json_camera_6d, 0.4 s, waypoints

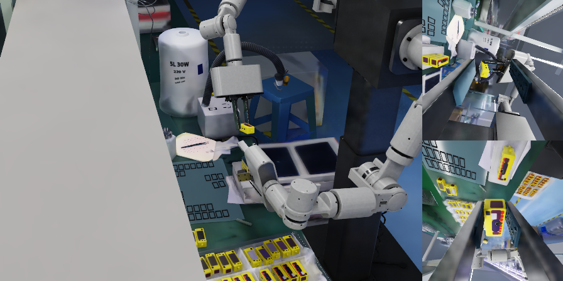R 98 -49 1682, 13 99 -2, 91 -11 39, 24. L 92 33 1523, -33 -48 81, -26 -78 -56, 44. Camera 1064, 0 -86 -52
{"right": {"position": [0.098, -0.049, 1.682], "rotation": [-0.389, 0.072, 0.919, 0.912, -0.110, 0.394], "gripper": 0.024}, "left": {"position": [0.092, 0.033, 1.523], "rotation": [-0.909, 0.397, -0.130, -0.261, -0.783, -0.565], "gripper": 0.044}}

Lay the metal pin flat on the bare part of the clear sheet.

{"right": {"position": [0.114, 0.012, 1.725], "rotation": [-0.228, -0.232, 0.946, 0.972, -0.115, 0.206], "gripper": 0.000}, "left": {"position": [0.091, 0.091, 1.541], "rotation": [-0.931, -0.071, -0.359, 0.064, -0.997, 0.033], "gripper": 0.035}}
